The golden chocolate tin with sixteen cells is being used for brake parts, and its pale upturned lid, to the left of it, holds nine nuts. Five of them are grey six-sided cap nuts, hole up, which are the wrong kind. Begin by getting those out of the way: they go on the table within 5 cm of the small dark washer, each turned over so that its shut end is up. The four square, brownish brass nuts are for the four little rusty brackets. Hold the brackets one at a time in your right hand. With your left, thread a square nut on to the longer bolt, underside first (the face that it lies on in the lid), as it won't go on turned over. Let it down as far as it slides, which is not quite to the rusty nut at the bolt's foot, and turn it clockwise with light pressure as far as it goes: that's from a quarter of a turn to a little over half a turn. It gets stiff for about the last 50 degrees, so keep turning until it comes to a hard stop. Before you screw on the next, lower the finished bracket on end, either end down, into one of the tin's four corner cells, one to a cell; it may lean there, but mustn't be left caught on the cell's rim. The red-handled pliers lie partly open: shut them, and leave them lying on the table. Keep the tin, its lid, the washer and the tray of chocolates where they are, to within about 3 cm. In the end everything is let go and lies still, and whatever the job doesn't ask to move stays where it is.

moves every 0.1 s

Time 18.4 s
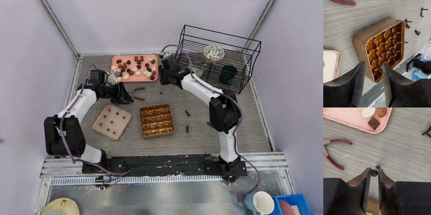C563 R499704400469571563594514531013 L459703364566567535573433491029

R502527508490500485490 L459514493510498517500
R505527504490500485490 L458515493510499518500
R505523504492501487490 L461514494509499516500
R505526503491501487490 L459515492508499518500
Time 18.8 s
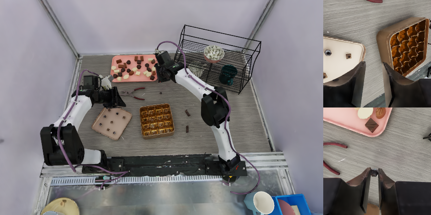C563 R497707404474577558595509531013 L448708361554573542583446487029

R506529501491500487490 L458515490508500519500
R505528501492500487490 L461514490507500517500
R508534499491500488490 L458515488507500518500
R509538496491500488490 L457515487507501519500
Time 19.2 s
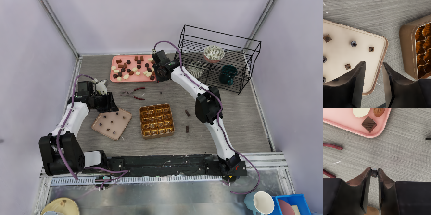C563 R496712406479582553595505530013 L438713357542578547591462483029

R509537496492500489490 L460515488507501518500
R510538495494500490490 L458514487507502519500
R510536495496500492490 L458513488507502520500
R509532496497500493490 L459512489507502519500
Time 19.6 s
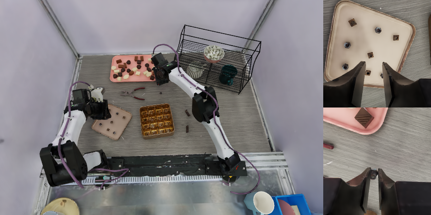C563 R496720405483586548595502530013 L427718350528582549596478481029

R508531497498500494490 L463512492507502517500
R506527499499500495490 L469512496506502514500
R506527500499500495490 L474511498505502512500
R506526500499500495490 L478509500505502510500
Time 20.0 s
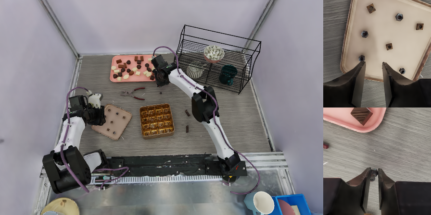C563 R497723405483586548595502530013 L419723346519584551597491478029

R506523500499500495490 L483504503505501507500
R507523499499500495490 L487504506505500505500
R507523498499500495490 L490504507504500504500
R507523498499500495490 L491507507503499503500
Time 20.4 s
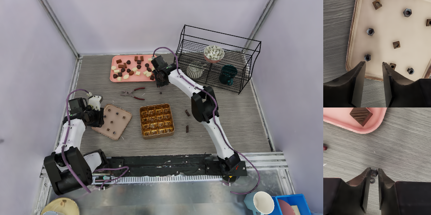C563 R496725405483586548595502530013 L417725345517584552597496476029

R507521498499500495490 L492508506503499502500
R507520499500500495490 L492509506503498502500
R507520499500500495490 L492510505502498501500
R507520499499500495490 L492507506502498501500
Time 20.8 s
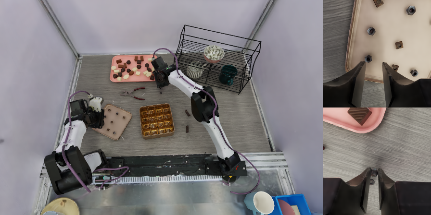C563 R497726405483586548595502530013 L416727345516584553597498475029

R507516499499500495490 L492503507502498501500
R506515500500500495490 L493501507502498501500
R506515500500500495490 L494500506502498501500
R506515500500500495490 L494500505
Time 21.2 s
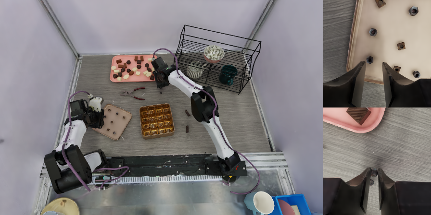C563 R497727405484586548595501530013 L416728346515583553597498475029

R506515499499500496490 L495501505
R505512498499500497490 L496501504
R503508498 L497501503
R501503499 L498500501
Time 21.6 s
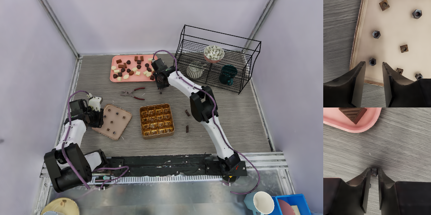C563 R498730405486587548595498530013 L414728347514583554597499476029

R501502498
R501502498
R501502498
R502502498
R501502498
R502502498
R501502498
R501502498
R501502498 L500504499500498499500
R501502498 L499507499500496499500
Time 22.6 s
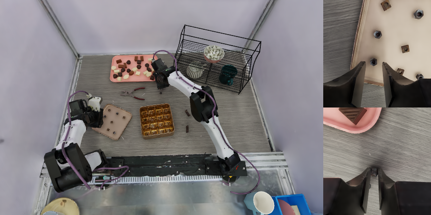C563 R498730405486587548595498530013 L414728346514583554597499477029

R501502498 L499508499500495500500
R501502498 L498507501501494500500
R501502498 L497507503501494500500
R501502498 L497506504502495500500
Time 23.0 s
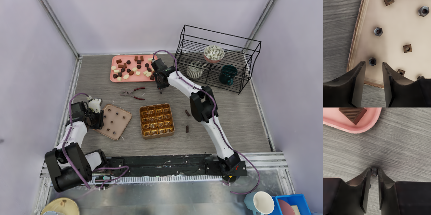C563 R498730405486587548595498530013 L414731345512583554598499481029

R501502498 L497506504501496500500
R501502498 L498503504
R501502498 L498501504
R501502498 L498500504
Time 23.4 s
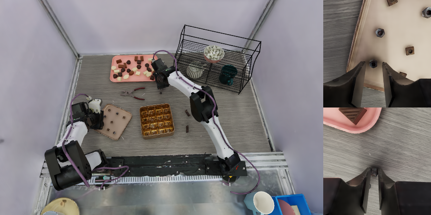C563 R498730405486587548595498530013 L414733346511583555598499483029

R501502498 L499500503
R501502498 L499500502
R501501498
R501502498
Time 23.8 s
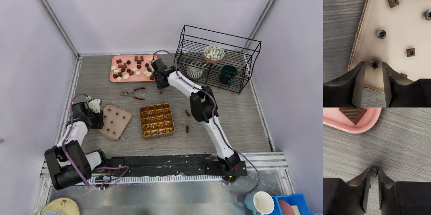C563 R498730405486587548595498530013 L413732346510583555599499484029

R501502498
R501502498
R501502498
R501502498499500499518 L500500500500500500470
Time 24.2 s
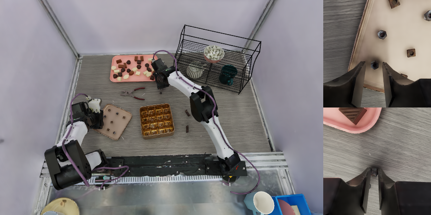C563 R498730405486587548595498530014 L413732346510583556599499484024

R501502498499500499518 L500500500500500500470
R501502498499500499516 L500500500500501500481
L500500500500501500489
L500500500500501500489
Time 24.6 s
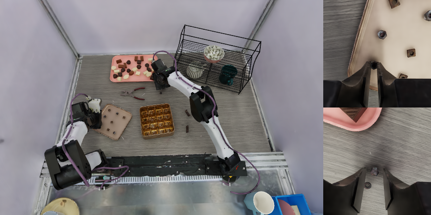C563 R498730405487587547595498531030 L413733346510583556599499484011

L501500500500501500489
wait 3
R500486503502501501500
R499473504504501503500
R498458505507500505500 L499487505507500502490
R497443506511500508500 L497474510513500504490
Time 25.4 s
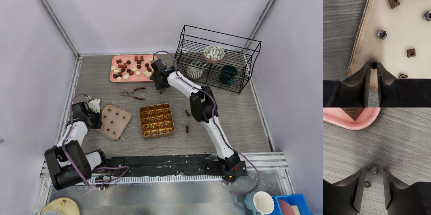C563 R498730404487588546595497531030 L413732347509582557599500484011

R498437504512501509500 L510469517511500498490
R497431505515501512500 L523469522507500491490
R494430509517501513500 L532477521500500485490
R494438509517501515500 L539475523498500481490
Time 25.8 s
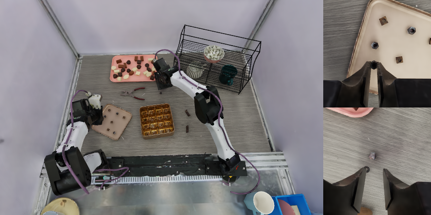C563 R501722400486586549595498531030 L418725352513578562599496483011

R495445507517501515500 L542474521496499478490
R496452506516501515500 L541474519497498479490
R495450504517500517500 L544474518495499477490
R495445504519500519500 L546475516494499476490
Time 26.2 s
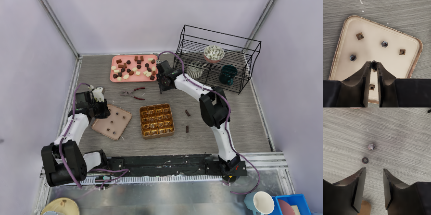C563 R503720396483583552595500531030 L428720357526577559596479484011

R494444504519500519500 L543475514494500478490
R495440503521501521500 L545473514493500478490
R496438503522501523500 L547472513492501477490
R497442501521501523500 L544474512493501479490
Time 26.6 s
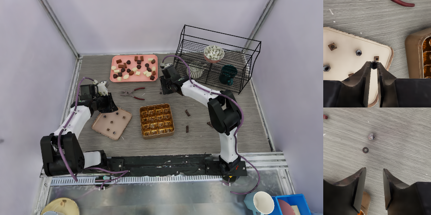C563 R507716390477577559595505531030 L440715362540574554591461486011

R498439500521501524500 L546473511491501478490
R498437499523501525500 L547472508490502477490
R498441499521500524500 L543473508491502479490
R499439496522500524500 L545472507490502478490
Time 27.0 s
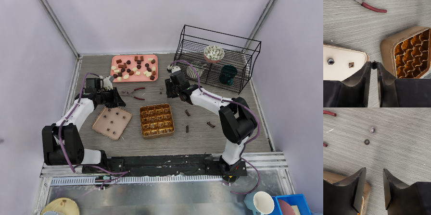C563 R511710384469568566594512531030 L451711365554570547582445489011

R499436496523500526500 L547471505489503478490
R499441496521500523500 L543472505490503480490
R501439493522500524500 L545470505489504479490
R501436493523500525500 L546469503488504478490
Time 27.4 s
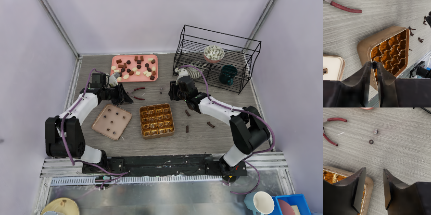C563 R514705378463557573593520532030 L462706367565565539572431494011

R502443492521500523500 L541471503489504481490
R503440490521499524500 L544470501488505480490
R504437489523499525500 L546468501487505479490
R503443490520499523500 L540470501489505482490
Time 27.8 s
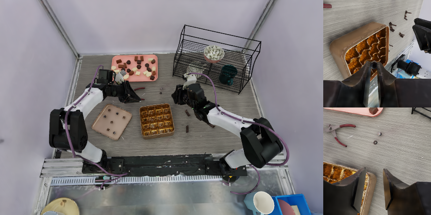C563 R519699372457544579590527533030 L473702367576558529560420502011

R505441487521499523500 L543469501488506481490
R505438485523499524500 L544467502488506480490
R505446486520498521500 L539468503490506482490
R507443483521498522500 L542467501489507481490
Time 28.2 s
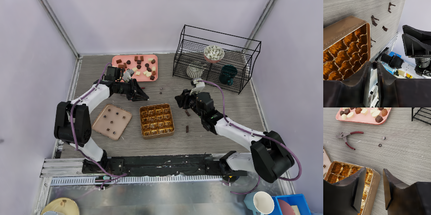C563 R522694366454530583587534536030 L484698367584550519549414510012

R508439482522498524500 L544465500487507480490
R507447483520498521500 L537468500490506483490
R509444480521498522500 L541468497488508482490
R510441478522498523500 L542466496486509481490
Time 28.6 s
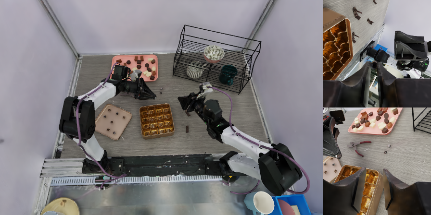C563 R526687360451515586582540539030 L494694367591541509538410521011

R509449481519498520500 L536468498489508484490
R508449481519498520500 L539467496487509483490
R506450482519497519500 L541466494485510483490
R505459484516497516500 L533468496489509485490
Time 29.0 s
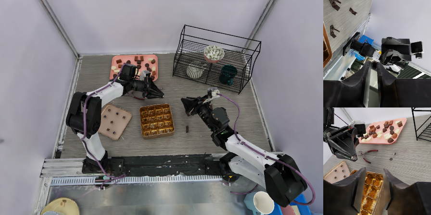C563 R529682355451501587578545543030 L504690366596530499528410532011

R502462488515497514500 L535469494488510485490
R498463493514497513500 L531469494489509486490
R497467495513497512500 L531468495489509486490
R498471494511498510500 L525472495493508489490
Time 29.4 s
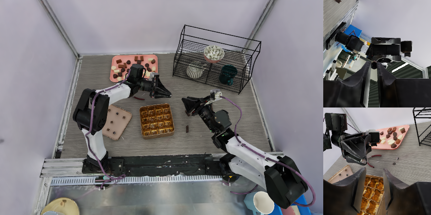C563 R529680355451495587576547545030 L513687364598519490522412543011

R498472496511498509500 L521473495494508490490
R497473497510498509500 L518474496495507491490
R495475497510497508500 L518475496496507492490
R495475497509497508500 L517478495496507493490
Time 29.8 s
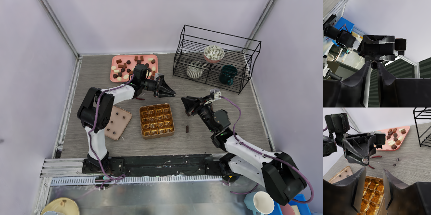C563 R529680356451494587575547546030 L517685364598513486518415549011

R495473496510497508500 L515479494497507494490
R495471496510497508500 L514480495497506494490
R495471496510497508500 L513481495498506494490
R494471496510498508500 L514482495498506494490
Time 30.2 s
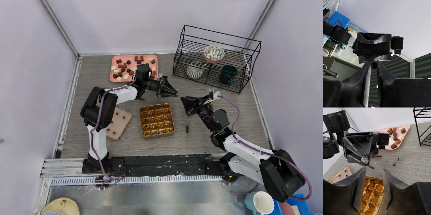C563 R528681356451494587575547546030 L520683363598509482517417552011

R495469495510498508500 L511483496499505495490
R496469495510498509500 L509484497500505496490
R499467496510498509500 L506484497501504497490
R499467496510498509500 L505485498502503497490
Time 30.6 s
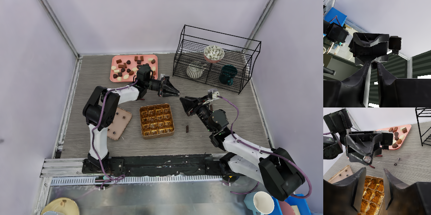C563 R527681356450494587575548546030 L522682363598506480516418554012

R499468496510499508500 L505487497502503497490
R499468496510498508500 L505488497502503498490
R499470496510499508500 L504490497502503498490
R499473496508499507500 L503494498
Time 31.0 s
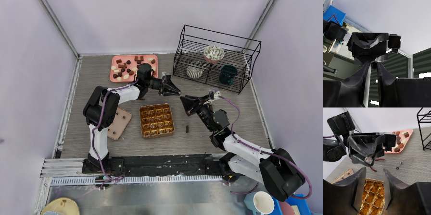C563 R527678356451488586573548548030 L523679362598505478516416552012

R499480497506499505500 L501499499
R499489498504499503500
R499495500
hold
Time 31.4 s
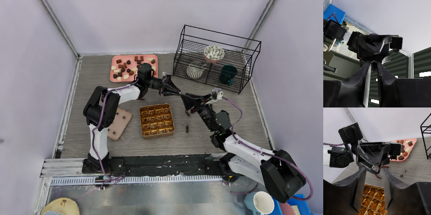C563 R527673355451481585571549552030 L523679362597505477516416552012

R499504501
R499505501
R499505501
R499504501
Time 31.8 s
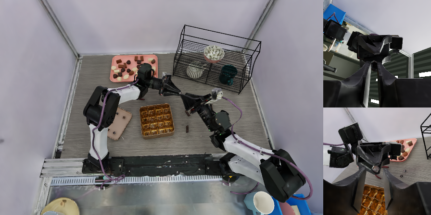C563 R527673355451481585571549551030 L523679362597505477516416552012

R499503500
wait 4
R498501502
R496502504
R494503506
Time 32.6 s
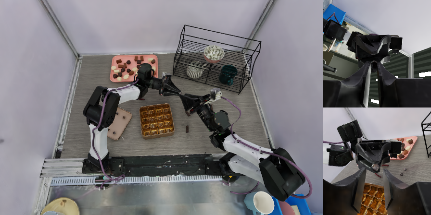C563 R526675356450484585571549551030 L523679362597505477516416552012

R495501506
R496495506
R496491506503501502500
R497489506504501502500
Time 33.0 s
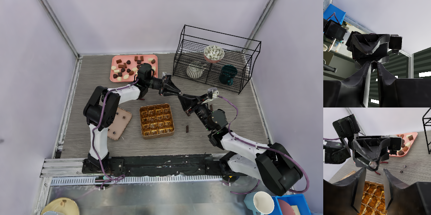C563 R524677357449486585571549551030 L523679362597505477516416552012

R498491505503501502500
R501491504503501502500
R501490503503501502500
R501491503503501502500
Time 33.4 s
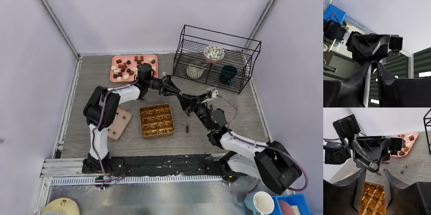C563 R524677357449486585571549551030 L523679362597505477516416552012

R501491503503501502500
R501493502503501501500
R502495502
R502497501
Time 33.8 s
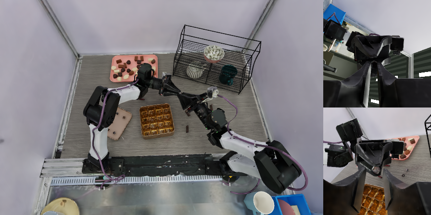C563 R524675357449483584570549552030 L523679362597505477516416552012

R502499501
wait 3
R501501502
R501501502
R501501502
R501501502
R500501502
hold
hold
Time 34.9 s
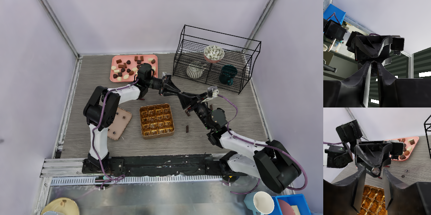C563 R524675358450483585570549552030 L523679362597505477516416552012

hold
hold
hold
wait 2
R500500500500500500470
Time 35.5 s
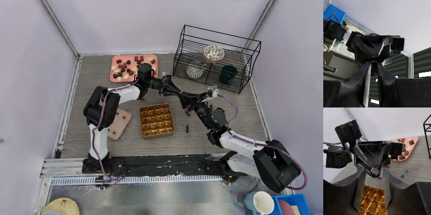C563 R524675358450483585571548552025 L523679362597505478516416552012

R500500500500500500470
R500500500500500500482
R500500499500500501488
R500500499500500501488
R500500499500500500488
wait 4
L500500500500500500519
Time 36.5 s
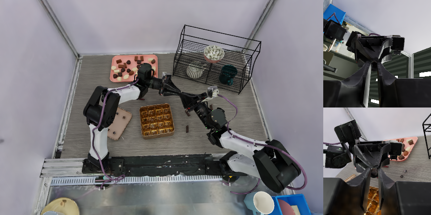C563 R524675358450483585571548551013 L523679362597505478516416552012

L500500500500500500519
L500500500500500500517
hold
hold
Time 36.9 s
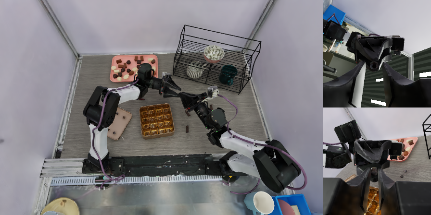C563 R524675358450483585571548551013 L523679362597505478516416552029

hold
hold
hold
hold
R508499493 L495501503
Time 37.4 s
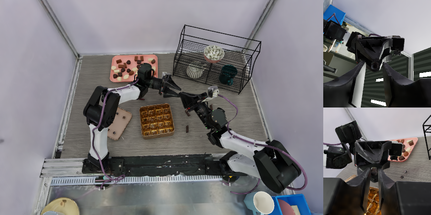C563 R524674358450482585571548552013 L523679362597505478516416552029

R515496486 L491503507
R506507496494500494490 L479509506504499507500
R492527510486499487490 L467515504509498513500
R484540517483498485490 L468512502508499513500
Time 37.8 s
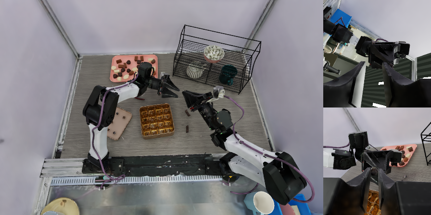C563 R527670357452481585572547551013 L520684364597512479521416550029

R478546524480498481490 L462509497511498515500
R477543523480498481490 L460508492513499517500
R480526518486498485490 L466506491511499515500
R477529520485498484490 L463508490512499517500
